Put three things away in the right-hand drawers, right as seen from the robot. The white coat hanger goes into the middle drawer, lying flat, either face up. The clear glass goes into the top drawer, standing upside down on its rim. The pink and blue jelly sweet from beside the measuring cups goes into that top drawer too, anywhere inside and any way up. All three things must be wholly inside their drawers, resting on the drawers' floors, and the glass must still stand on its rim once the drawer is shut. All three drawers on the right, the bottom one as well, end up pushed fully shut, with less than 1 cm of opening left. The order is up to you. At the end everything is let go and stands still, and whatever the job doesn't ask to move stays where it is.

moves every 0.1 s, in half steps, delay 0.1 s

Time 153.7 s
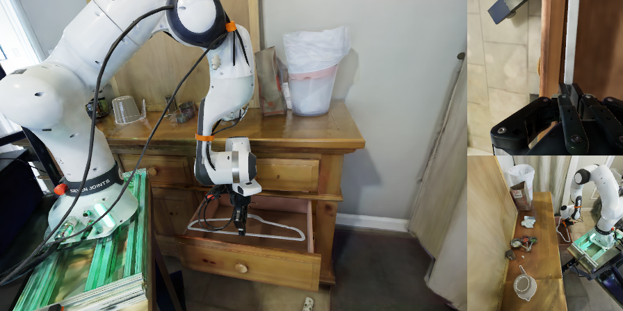C527 R490660399495597475522525594011e478490393

R519586553514506498490
R518590555516506497490
R519596557520504498490
R521600556524502496490
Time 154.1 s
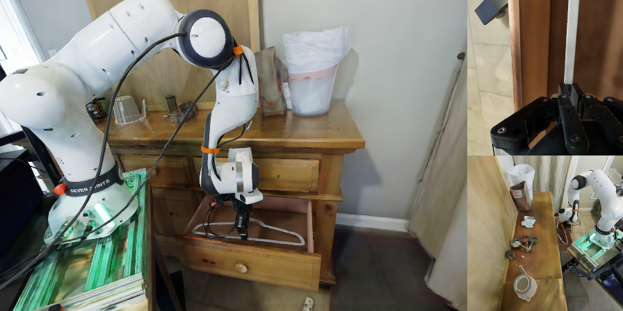C527 R491672403495597478523523595011e480502396

R522602554525502494490e499612521
R523602551525502494490e493616523
R520596548523500494490
R520588548523500494490
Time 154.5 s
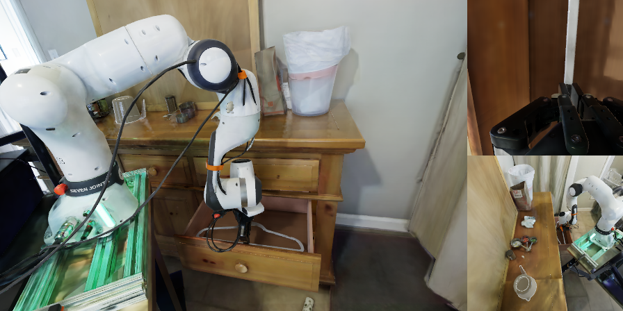C527 R492685408496599486524515596011e480515398

R518574542522502495490
R518564536519502494490
R518552530517502494490
R518542528515502495490e491554497
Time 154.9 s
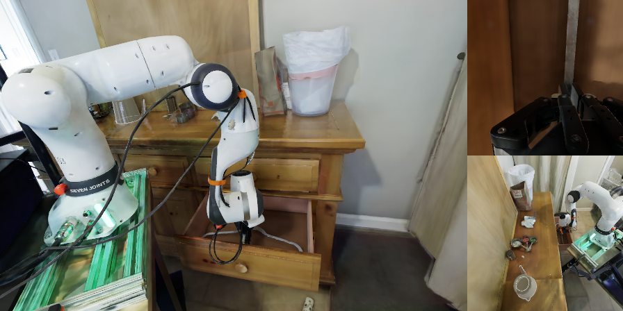C527 R492695410498600492524509597011e479527400

R516536529514502498490e492546490
R513532527514502498490
R513522525512502498490
R512514523510502499490e500522487
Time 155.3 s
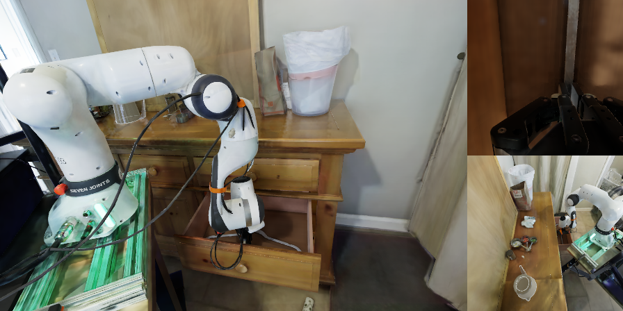C527 R492701411499600494524506597011e477533401

R512506523510502499490e502512487
R512502523510502499490
R512500523510502499490
R509500522511502501490
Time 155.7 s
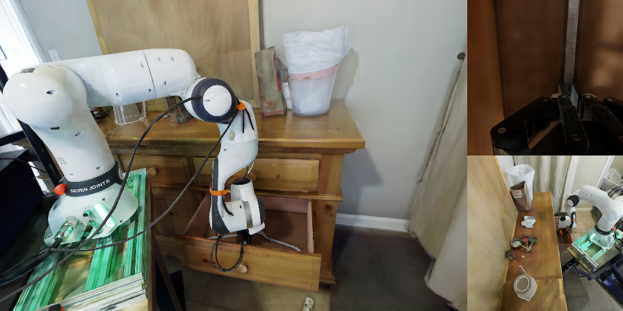C527 R493702411500600494524506597011e477535400

R506500519509502501490
R502500514507502502490e503502489
R502498506e503502495
hold
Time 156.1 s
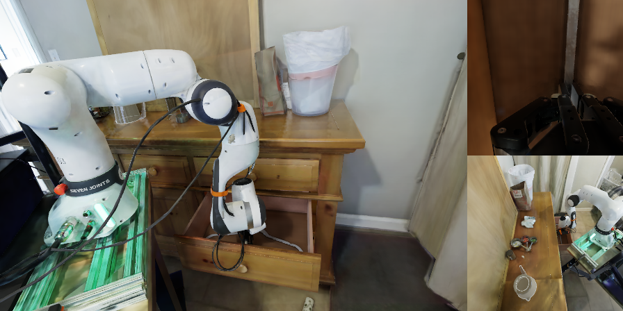C527 R494702413500600498525502597011e477536399

hold
R496498499
R496498499
R493498498
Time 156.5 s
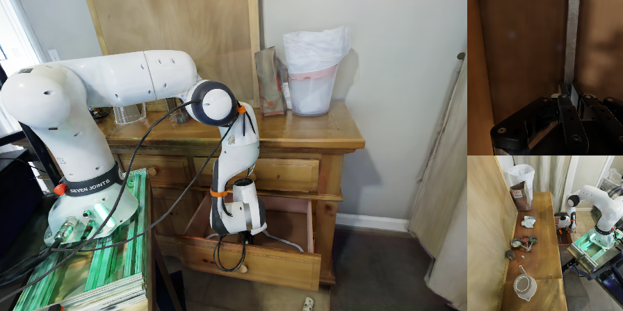C527 R495702414500600499525501597011e477536399

R493498498
R493498498
R496498499
hold
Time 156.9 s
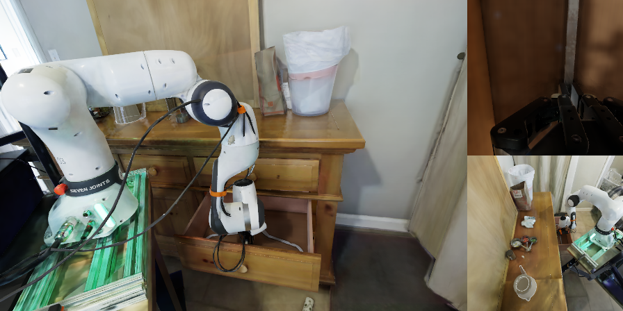C527 R494702413499600499525501597011e477536399

hold
R503496501
R503496501
R504496499
R504496499
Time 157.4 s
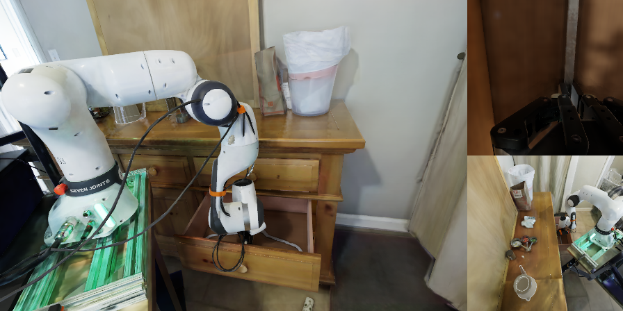C527 R493703414499600499524502597011e477536399

R503496497
R503496497
R503496497
R503498497
R501498496
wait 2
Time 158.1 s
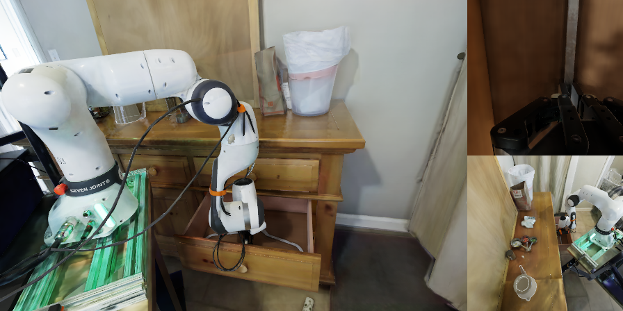C527 R494702414499600499524502597011e477535399

hold
hold
hold
R501500502500502500519
R501500502500502500519
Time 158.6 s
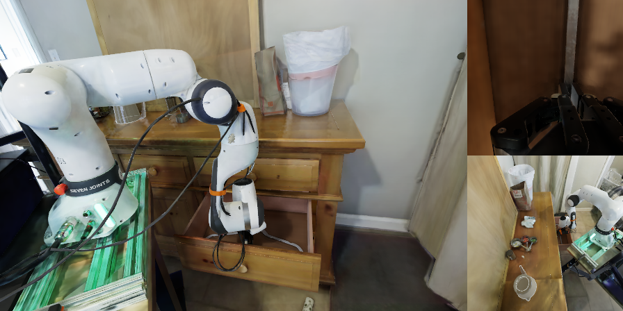C527 R494702413499600498524502597011e477535399

R500498500500502500519
R500498500500500500509
R500460500
R499420498
